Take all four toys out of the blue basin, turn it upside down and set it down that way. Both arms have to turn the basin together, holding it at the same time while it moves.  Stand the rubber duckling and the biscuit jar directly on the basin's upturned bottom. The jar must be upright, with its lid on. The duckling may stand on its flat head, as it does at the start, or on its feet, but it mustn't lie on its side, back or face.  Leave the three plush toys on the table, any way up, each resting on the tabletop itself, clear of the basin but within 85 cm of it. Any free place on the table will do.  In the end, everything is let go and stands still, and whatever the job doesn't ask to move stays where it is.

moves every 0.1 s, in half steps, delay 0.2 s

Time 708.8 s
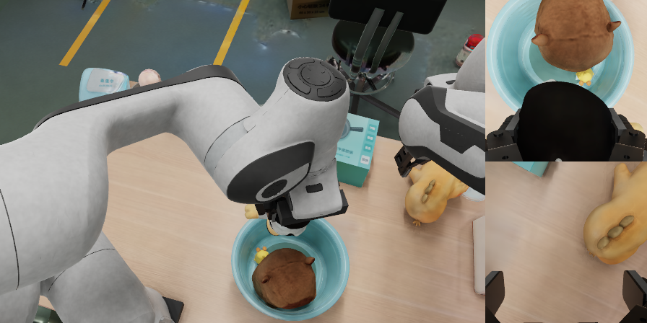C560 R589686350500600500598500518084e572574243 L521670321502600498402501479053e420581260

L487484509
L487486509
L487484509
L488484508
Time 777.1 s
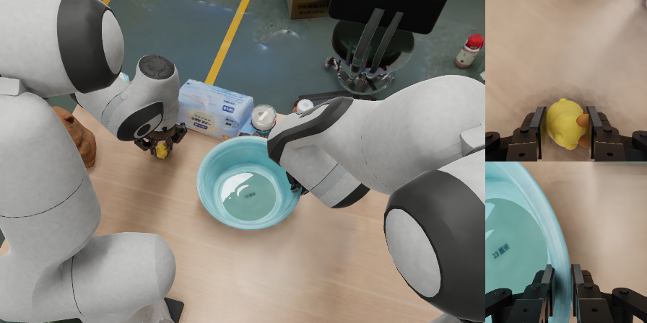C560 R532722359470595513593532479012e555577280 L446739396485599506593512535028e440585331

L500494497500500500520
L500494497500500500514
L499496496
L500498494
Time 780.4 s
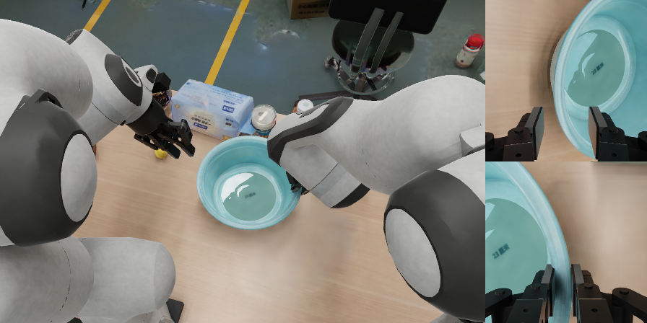C560 R532722359471595513593532479012e555577280 L468703371548587490586451483034e444573285

L509540513
L508540512
L509538513
L508534512
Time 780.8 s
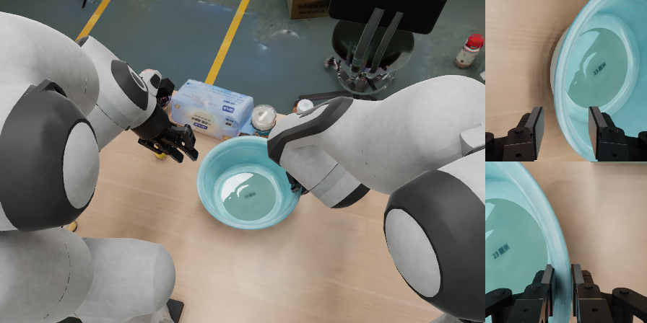C560 R532722359471595513593532479012e555577280 L469707370548587490586451483034e444573289

L506530513
L505524512
L503520513
L503518513
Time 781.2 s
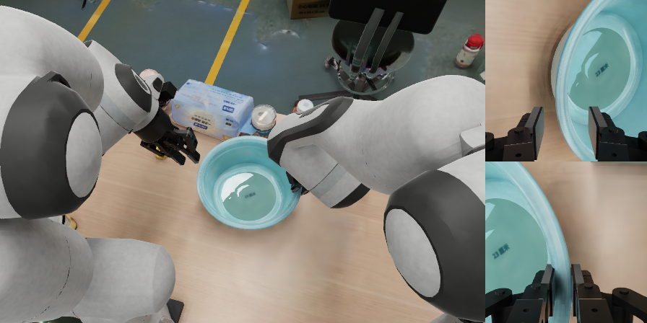C560 R532722359471595513593532479012e555577280 L470709370548587490586451483034e444573291

L503518513
L502516511
L502512511
L501506510
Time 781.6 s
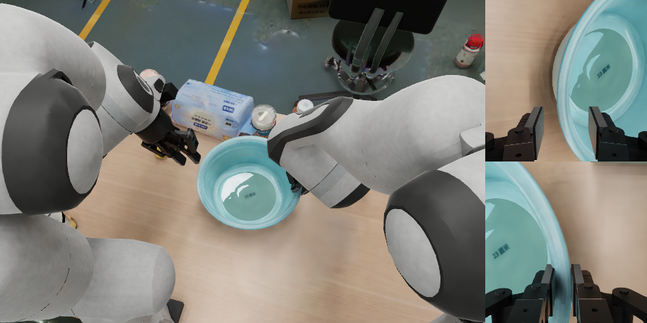C560 R532722359471595513593532479012e555577280 L470710371547588490586452482034e444573293

L499500508
L500496506
L498496501
L500496497
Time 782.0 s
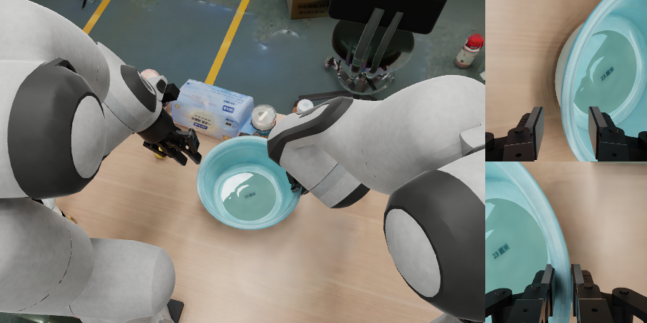C560 R532722359471595513593532479012e555577280 L470712372547588489586452482034e444573296

L502496496
L502496496
L502496496
L502496496
L502496496
L502496496
L502496496
L508510493
L516524491
L519536489
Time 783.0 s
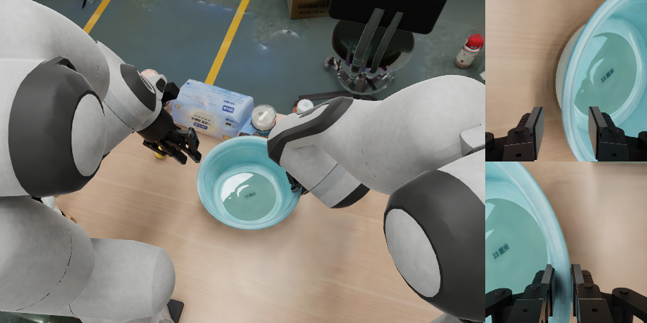C560 R532722359471595513593532479012e555577280 L470712372547587489586452482034e444573296

L518544490
L515546492
L507540496
L506536500
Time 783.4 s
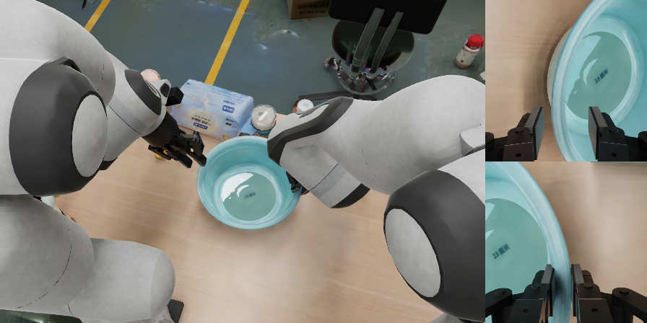C560 R532722359471595513593532479012e555577280 L473714371549587490585450482034e445573297

L504534502
L504532502
L507534502
L507534502
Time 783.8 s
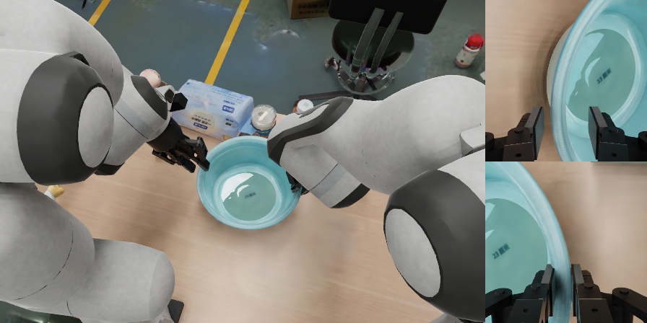C560 R532722359471595513593532479012e555577280 L475717370549587490585450482034e445574300

L504530502
L503526503
L500520506
L500516506
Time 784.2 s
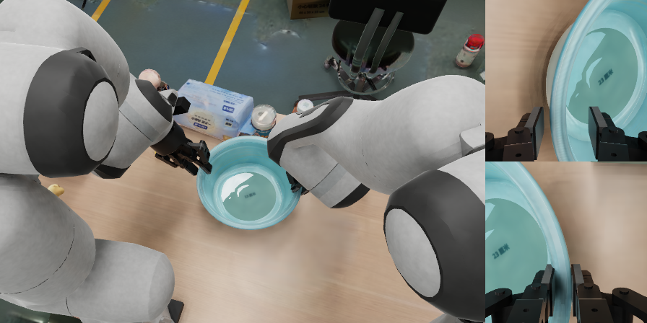C560 R532722359471595513593532479012e555577280 L476720369549587490585450482034e446574303

L498516507
L498514507
L500514506
L500510506
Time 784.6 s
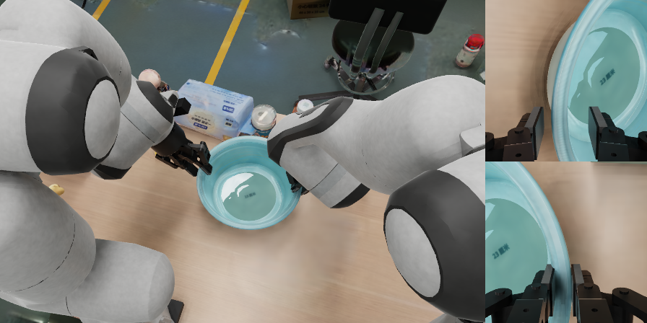C560 R532723359471595513593532479012e555577280 L476721369548587490585451482034e446574304

L501506507
L500502506
hold
hold
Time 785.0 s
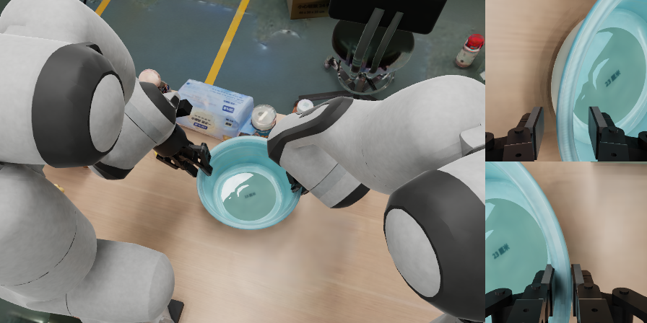C560 R532723359471595513593532479012e555577280 L476722370547588489586452482034e447574306

hold
hold
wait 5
L499498498502500499466
L499498498502500499466
